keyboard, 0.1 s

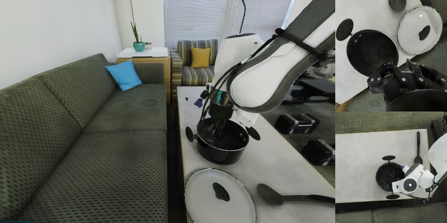R 173 369 375, 1 100 2, -66 2 -75, 47. Camera 521, 0 54 84, 100 1 0

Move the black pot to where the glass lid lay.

> x1
